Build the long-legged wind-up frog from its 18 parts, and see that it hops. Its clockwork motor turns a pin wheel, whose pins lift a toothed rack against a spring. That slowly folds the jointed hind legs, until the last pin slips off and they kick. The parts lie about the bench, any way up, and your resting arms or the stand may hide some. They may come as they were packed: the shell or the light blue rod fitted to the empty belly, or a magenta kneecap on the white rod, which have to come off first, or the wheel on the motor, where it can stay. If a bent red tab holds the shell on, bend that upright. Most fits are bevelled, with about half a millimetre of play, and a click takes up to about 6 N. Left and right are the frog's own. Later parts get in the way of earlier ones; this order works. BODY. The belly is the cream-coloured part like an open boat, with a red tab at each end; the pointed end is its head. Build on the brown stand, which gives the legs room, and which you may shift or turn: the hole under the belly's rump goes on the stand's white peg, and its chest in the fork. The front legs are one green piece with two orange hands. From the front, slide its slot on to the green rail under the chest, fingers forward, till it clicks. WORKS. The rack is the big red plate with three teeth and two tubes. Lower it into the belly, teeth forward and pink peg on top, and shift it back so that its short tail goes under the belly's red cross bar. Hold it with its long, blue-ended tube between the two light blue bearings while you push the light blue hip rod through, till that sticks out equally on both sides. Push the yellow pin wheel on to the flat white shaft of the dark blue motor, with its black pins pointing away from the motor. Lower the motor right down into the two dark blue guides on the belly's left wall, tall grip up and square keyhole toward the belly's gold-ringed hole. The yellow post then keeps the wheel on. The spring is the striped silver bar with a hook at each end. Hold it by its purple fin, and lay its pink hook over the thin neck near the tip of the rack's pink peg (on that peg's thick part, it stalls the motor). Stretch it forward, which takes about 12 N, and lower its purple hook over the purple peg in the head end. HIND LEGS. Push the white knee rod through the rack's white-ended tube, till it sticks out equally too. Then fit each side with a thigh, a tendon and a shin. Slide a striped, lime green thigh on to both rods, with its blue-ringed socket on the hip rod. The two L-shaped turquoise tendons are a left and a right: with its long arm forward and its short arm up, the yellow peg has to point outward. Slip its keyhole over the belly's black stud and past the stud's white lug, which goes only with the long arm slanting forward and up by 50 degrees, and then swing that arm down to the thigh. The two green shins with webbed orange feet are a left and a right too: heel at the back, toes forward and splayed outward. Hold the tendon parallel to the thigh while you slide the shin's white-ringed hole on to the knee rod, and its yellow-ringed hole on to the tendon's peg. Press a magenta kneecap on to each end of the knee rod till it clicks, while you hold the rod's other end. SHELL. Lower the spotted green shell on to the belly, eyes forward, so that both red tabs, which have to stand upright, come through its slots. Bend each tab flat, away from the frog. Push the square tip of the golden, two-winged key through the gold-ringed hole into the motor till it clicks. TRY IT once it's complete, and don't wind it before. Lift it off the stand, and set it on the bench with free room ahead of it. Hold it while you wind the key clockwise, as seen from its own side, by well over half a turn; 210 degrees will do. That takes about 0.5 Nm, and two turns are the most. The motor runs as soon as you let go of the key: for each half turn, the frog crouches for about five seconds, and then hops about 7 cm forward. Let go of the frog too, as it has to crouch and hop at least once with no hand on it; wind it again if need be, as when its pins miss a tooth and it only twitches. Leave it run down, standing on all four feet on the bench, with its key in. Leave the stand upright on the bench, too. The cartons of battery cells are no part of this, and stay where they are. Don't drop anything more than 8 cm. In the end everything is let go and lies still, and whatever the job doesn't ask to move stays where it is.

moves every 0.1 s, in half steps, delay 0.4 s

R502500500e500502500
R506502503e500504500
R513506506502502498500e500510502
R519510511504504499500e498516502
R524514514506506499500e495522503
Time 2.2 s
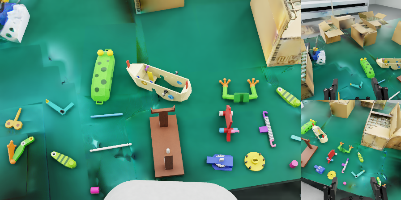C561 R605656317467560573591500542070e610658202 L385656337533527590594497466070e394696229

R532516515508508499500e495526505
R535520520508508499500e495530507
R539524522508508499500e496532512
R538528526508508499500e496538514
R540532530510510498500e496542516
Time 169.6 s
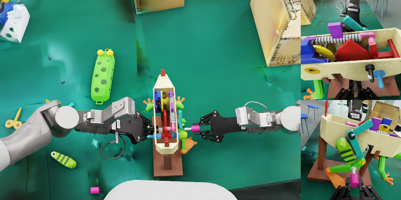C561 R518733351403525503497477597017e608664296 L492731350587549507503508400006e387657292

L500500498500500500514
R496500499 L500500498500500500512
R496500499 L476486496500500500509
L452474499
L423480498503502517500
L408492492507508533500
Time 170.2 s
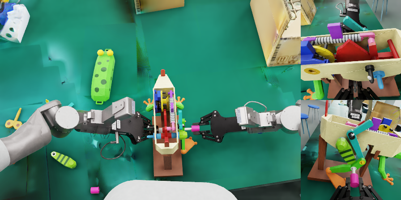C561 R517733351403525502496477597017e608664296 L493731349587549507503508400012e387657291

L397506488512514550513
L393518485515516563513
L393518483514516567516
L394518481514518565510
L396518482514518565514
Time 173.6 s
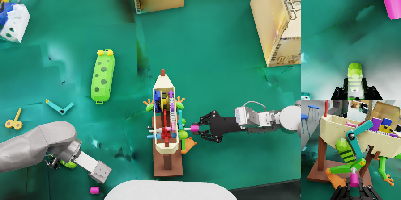C561 R517733351403525502496477597017e608665295 L417751337470594515455500411026e383640289

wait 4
L502470500
L504440501500500498490
L537436512503502470490
L568446517505504444490
L580458520508504432490
L586468519509504429490
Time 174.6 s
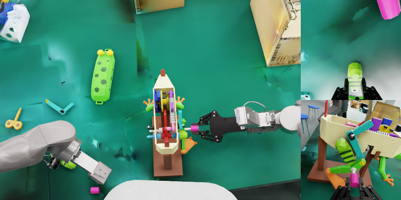C561 R517733351403525502496477597017e608665295 L417748336470594515454499411024e382639287

L585476515505502428490
L581478515503502430490
L580480517505504430490
L581482515505504430490
L579486512503504430490
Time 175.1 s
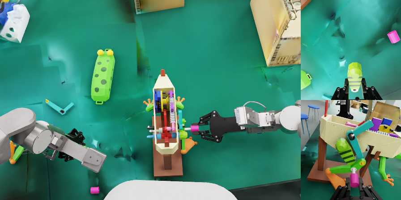C561 R517733351403525502496477597017e608665295 L438737340523595519456528414024e373640271

L581486511501506429490
L582488509501506429490
L586488509503506430490
L576502506499504455490
L571510501497504477490
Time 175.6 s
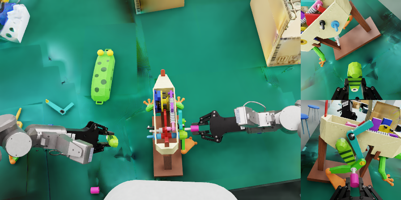C561 R517733351403525502496477597017e608665295 L462729344578559520480554418024e374647272

L540500502500502490490
L514502498
hold
hold
L508504503
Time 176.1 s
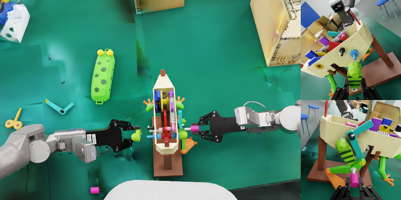C561 R517733351403525502496477597017e608665295 L481726346596521517502559420024e383659285

L517506505500498502490
L516504502
L508500499
hold
hold
hold
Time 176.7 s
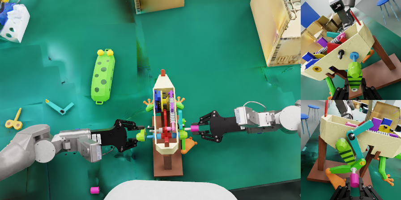C561 R517733351403525502496477597017e608665295 L483727346596521518502559419024e384660287

hold
L504500501
L506500501
L508498499498500498490
L506498499
L506500499
L508500499
L510500500
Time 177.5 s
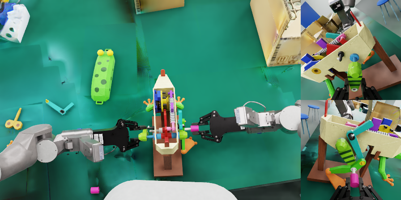C561 R517733351403525502496477597017e608665295 L484727346596521518502559419024e384660287

L506500501
L506498501
L508498499
L510500500
L506500501
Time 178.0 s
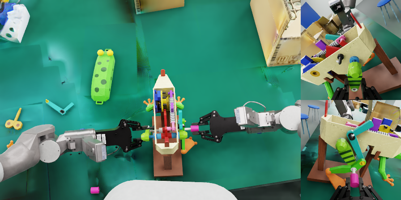C561 R517733351403525502496477597017e608665295 L486727346596520517502559419024e385661288

L506500501
L508500501
L510498500
L506498501
hold
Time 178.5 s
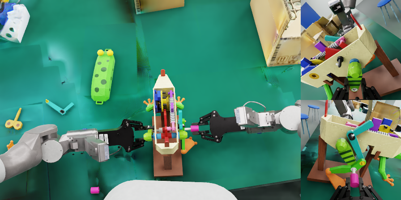C561 R517733351403525502496477597017e608665295 L488727346596520517502559419024e386661288

hold
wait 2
L500500500500500500514
L500500500500500500512
L500500500500500500509
hold
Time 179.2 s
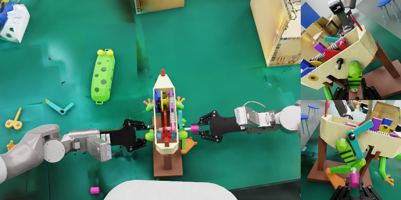C561 R517733351403525502496477597017e608665295 L489727346596520517502559419024e386661289

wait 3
L475494494
L447490490
L422498508490486513500
L413508525480474523500
L411514539471464532500
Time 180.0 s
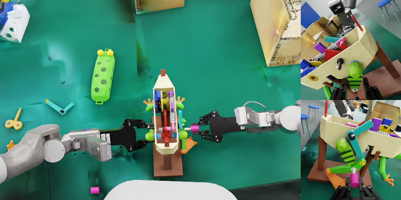C561 R517733351403525502496477597017e608665295 L489726346596520517502558419035e385660288

L411520549464456539500
L413518551463454541500
L415516552465456541500
L417516552466458539500
L419514554466456539500
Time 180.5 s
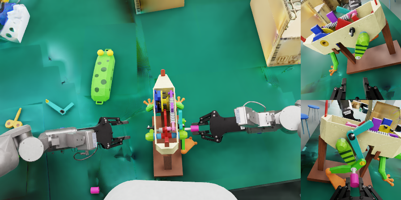C561 R517733351403525502496477597017e608665295 L466731353582547533513541410035e377651279

L418516556465456541500
L418516558465458541500
L416518560463456541500
L416518560463456541500
L416518560465456541500
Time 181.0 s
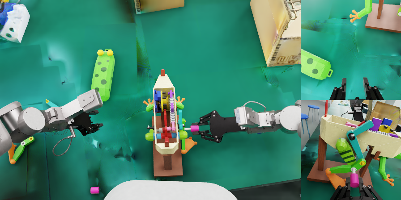C561 R517733351403525502496477597017e608665295 L443738365541584536541518411035e379644282

L414520561465454543500
L448516536480474525500
L483506516497492508500
L492504499
L496502499
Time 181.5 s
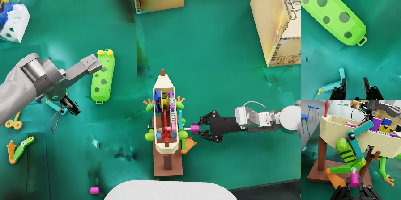C561 R517733351403525502496477597017e608665295 L421744378496599510569510429035e394641300

hold
hold
hold
hold
L494522499498500500492
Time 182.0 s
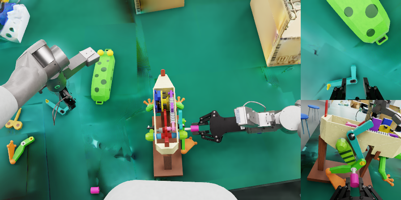C561 R517733351403525502496477597017e608665295 L419744380492599508571511431035e402643306

L488540498498500498492
L488546498498500500488
L492540499498500500492
L500522500500500500495
L500508500
L502500502500500500479e507494505
L502502500500500500479e507492505
L497498504500502502490
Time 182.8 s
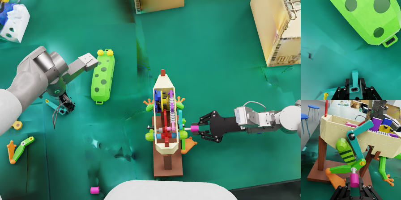C561 R517733351403525502496477597017e608665295 L417753380493600507572510431021e403647307

L498496502500502502491
L501498504502500500491
L502498502
hold
hold
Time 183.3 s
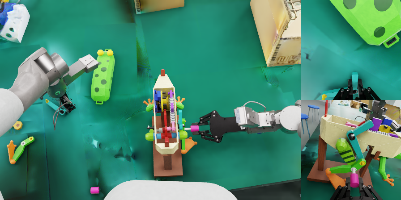C561 R517733351403525502496477597017e608665295 L417753380493600506572510431010e404647308

hold
hold
hold
L502470500
L502440498500502498491
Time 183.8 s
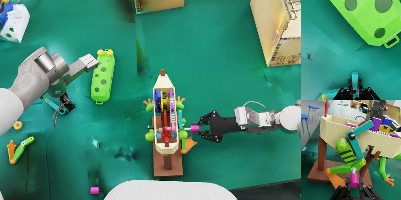C561 R517733351403525502496477597017e608665295 L417753380493599507572510431010e403646307

L524430488518518487491
L545436471532534477491
L566448450537544467491
L577454449544548466491
L576458443544548466491
L574462441542548466491
L570462442542548466491
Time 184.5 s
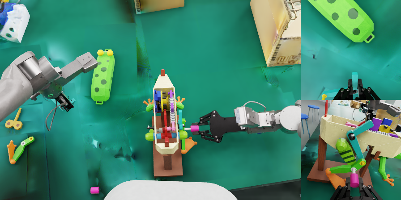C561 R517733351403525502496477597017e608665295 L424740377506597522560514421010e391639296

L568466442542548466491
L566470441540546466491
L566470441540546466491
L563472443539546468491
L561474445539546470491
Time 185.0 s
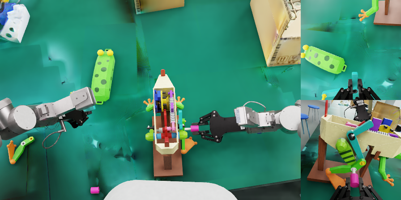C561 R517733351403525502496477597017e608665295 L446727364555570547525540412010e374641273

L565474445539548468491
L567472448539548468491
L566474450541548468491
L566470450541548468491
L568482468526532478491
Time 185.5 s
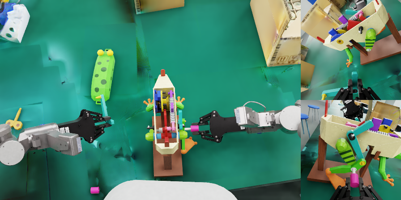C561 R517733351403525502496477597017e608665295 L464716349589530534505568427010e374648272

L566492490512514488491
L539498494505506495491
L512502498
hold
hold
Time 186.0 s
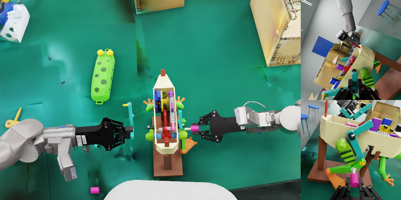C561 R517733351403525502496477597017e608665295 L479709339600503507501586449010e381657283

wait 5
L512500500498502498491
L522500499494504497491
L516500498494502497491
L504502499
hold
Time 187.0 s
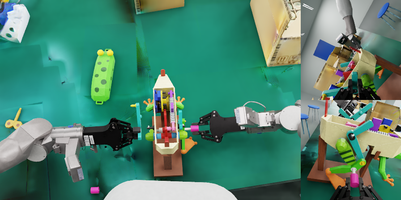C561 R517733351403525502496477597017e608665295 L483709339600501505501586449010e383659286

hold
L504502501
L506502501
L508502499502502500491
L508502499
L510500502
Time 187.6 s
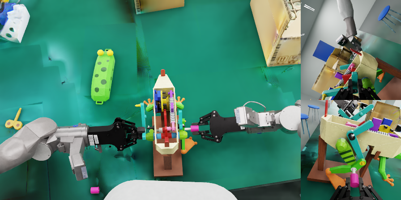C561 R517733351403525502496477597017e608665295 L485709339600500504502585447010e384660287

L510500502
L510500500
L508500499
L508500499
L510500500e506490511
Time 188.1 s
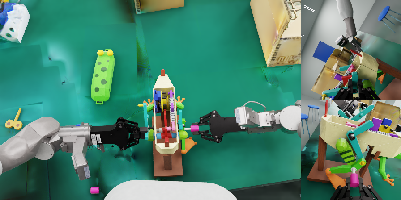C561 R517733351403525502496477597017e608665295 L487709339600500503502585448010e385660288

L510500500e506490513
L508502499
L506500501
hold
hold
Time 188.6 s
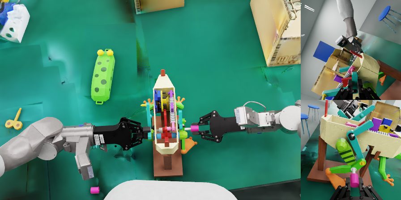C561 R517733351403525502496477597017e608665295 L489709339600500503502585448010e386660289

hold
L500496502469500501491
L499492506437500500491
L499492506429502501491
L499494508429502501491
L499496508425502501491
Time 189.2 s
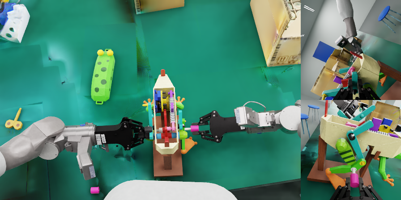C561 R517733351403525502496477597017e608665295 L490709339600500504502583444010e387658291

L498496510421502502491e523462524
L498496512413502501491
L498496512401502497491
L498498514393502496491e475518478
L496498514391500495491e470530471
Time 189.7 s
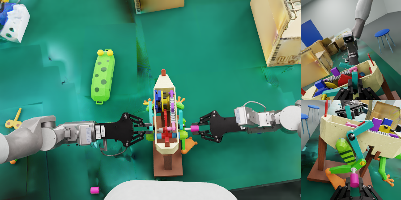C561 R517733351403525502496477597017e608665295 L490707341600501503503539408010e393647299

L494502511406498494490
L497504508424500494490
L499506508428500497490e491524491
L499506508428500497490e490528488
L499502504460500496490
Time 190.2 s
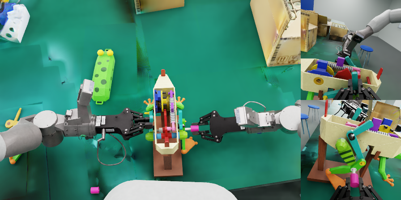C561 R517733351403525502496477597017e608665295 L490707346600501502503457410010e391647297

L500500500492502499490
hold
hold
hold
hold
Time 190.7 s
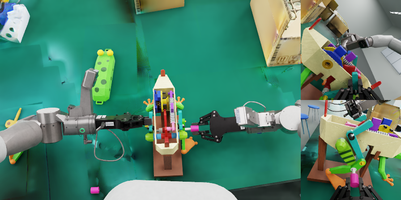C561 R517733351403525502496477597017e608665295 L490709347600501502502422437010e390651296

L498498498502500498490
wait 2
L498498498498500500514
L498498498500500500510
L500500500500500498507e495508493
Le497508495
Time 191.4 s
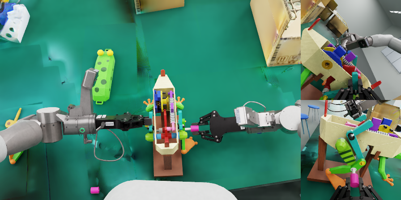C561 R517733351403525502496477597017e608665295 L490709347600500502501423436010e390651296

hold
hold
L474500500
L447500500
L422510504502500512500
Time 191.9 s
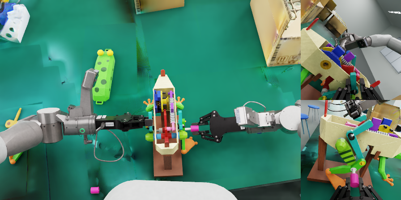C561 R517733351403525502496477597017e608665295 L490708347600499501500423436019e389652295

L412520507503502523500e467486465
L403526511505506535505e469478465
L397532514505506543505
L396532516507506546507
L394534516507508548500
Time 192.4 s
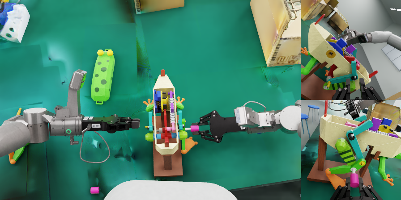C561 R517733351403525502496477597017e608665295 L479710346600505499504423436019e386650292

L395534514507508548506
L394534516507508548500e490486486
L395536514505508547506e492492489
L401530515505508543500
L399532513505508545506
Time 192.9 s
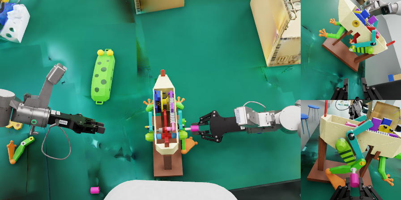C561 R517733351403525502496477597017e608665295 L450721348588548492530434431028e381642286

L397534512505508547500
L397536512507510548500
L399536511507510548500e500500500
L399536511505510547500e500508500
L403536511505508543500
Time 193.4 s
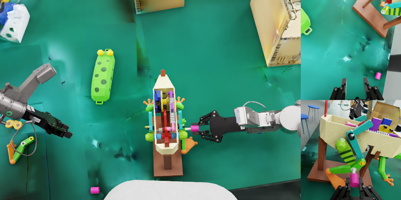C561 R517733351403525502496477597017e608665295 L422731350558580489549454426037e381638285

L399540509503508545500
L398540504503510547500
L443520505502506527500e502510502
L488506500501502506500e497512495
L506502501
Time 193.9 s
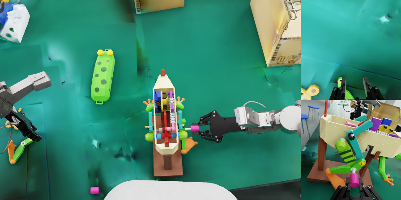C561 R517733351403525502496477597017e608665295 L398740352522597490556479420037e381637286

hold
hold
hold
hold
hold
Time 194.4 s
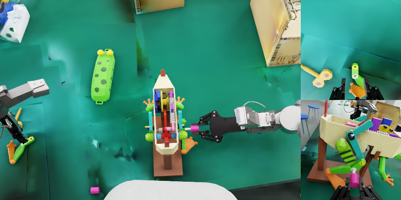C561 R517733351403525502496477597017e608665295 L388744353506599491555489417037e382637287

hold
L500516498502502500495
L503530494502502500495
L505534491
L507530493500502500500
L505526497502502500493e496524497
L507524497500502500493e496526497
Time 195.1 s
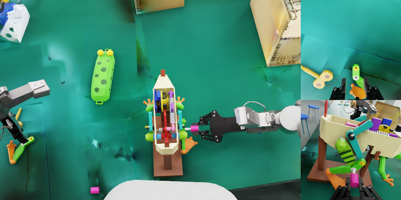C561 R517733351403525502496477597017e608665295 L388747352506600492555490417033e382639287

L505516497498500498495
L502506498
L502502502500500500480
L502502500500500500481
L502500500500500500489
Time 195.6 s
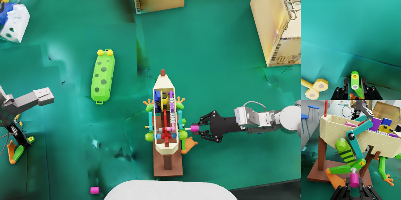C561 R517733351403525502496477597017e608665295 L389752351505600492554490416026e381643287

L502500500500500500491
L502500500500500500491
L502500500500500500491
hold
hold
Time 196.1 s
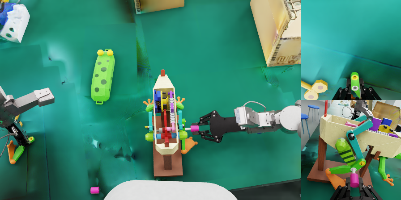C561 R517733351403525502496477597017e608665295 L389753351506600492554490417016e381643286

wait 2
L502472500
L504444501
L534438505505498483490
L564448504505496466490
L587466499505496454490
L599476501508496449490
L600486495506494448490
L598488493504494448490
L600488493504496450490
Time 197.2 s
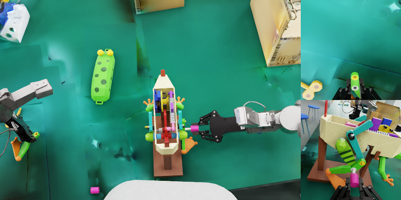C561 R517733351403525502496477597017e608665295 L399742351522597493553482417016e379640282

L598488493504496450490
L598490493504494448490
L599492491504494448490
L599492491504496450490
L601492491504496450490
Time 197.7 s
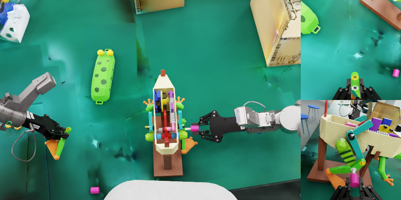C561 R517733351403525502496477597017e608665295 L430736351569573501542461418016e377647279

L601492491504496450490
L603492490504496448490
L601494491504496450490
L599496491501498454490
L582500494500506474490
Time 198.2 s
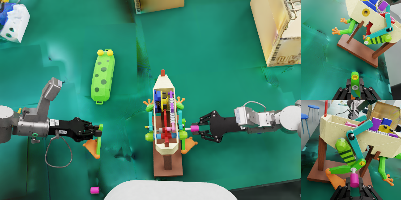C561 R517733351403525502496477597017e608665295 L454732350593537507526450417016e380657281

L565506496500512490490
L532500503500508498490
L508502503
L495502503
hold
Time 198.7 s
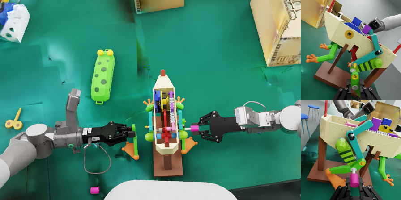C561 R517733351403525502496477597017e608665295 L479729349600501505505446416016e389672287

hold
hold
hold
hold
hold
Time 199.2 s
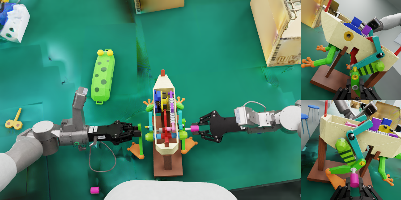C561 R517733351403525502496477597017e608665295 L480729349600501504504446416016e392673289

hold
hold
L510500498502502498490
L521502497504504499490
L518502499
L506502499
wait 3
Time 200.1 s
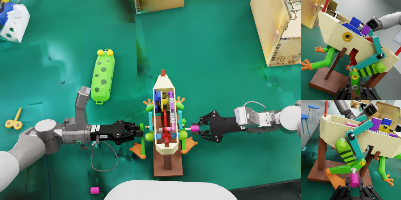C561 R517733351403525502496477597017e608665295 L483729349600501502502447415016e393673290

L502502498
L507502497
L509502497498500500490
L509500497
L508500499
L510500500
L512500500
L508500499
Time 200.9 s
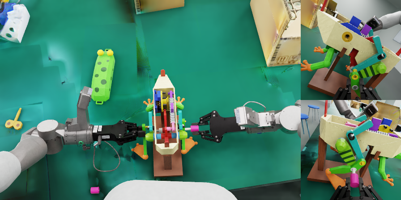C561 R517733351403525502496477597017e608665295 L483730349600501503503447415016e393674291

L504500499
hold
hold
hold
hold
